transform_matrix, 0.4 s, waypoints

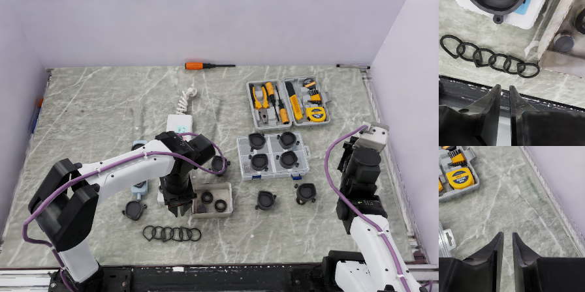R 304 -380 164, 88 -37 -29, -37 -93 7, 11. L 174 86 84, 0 10 -100, 25 -96 -10, 10. Camera -160 -4 976, 51 -2 -86, -1 -100 1
right matrix: 0.292 -0.369 0.882 0.304 -0.046 -0.927 -0.372 -0.380 0.955 0.068 -0.288 0.164; gripper: 0.011
left matrix: 0.969 0.247 0.001 0.174 0.245 -0.964 0.100 0.086 0.026 -0.096 -0.995 0.084; gripper: 0.010

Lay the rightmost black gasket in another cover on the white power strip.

right matrix: 0.291 -0.369 0.882 0.304 -0.048 -0.927 -0.372 -0.380 0.955 0.066 -0.288 0.164; gripper: 0.010
left matrix: 0.950 0.313 -0.013 0.138 0.314 -0.949 0.025 0.069 -0.004 -0.028 -1.000 0.062
